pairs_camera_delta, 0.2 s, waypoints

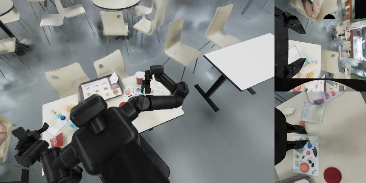R 74 6 1223, 0 50 87, -100 -1 0, 28. L -753 262 958, -38 -28 88, 89 -38 27, 108. Camera 1055, 0 -54 -84

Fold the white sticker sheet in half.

R: position x=+1 y=-1 z=+2 rotation rx=+0.0 ry=-0.1 rz=+0.1 grip=-1
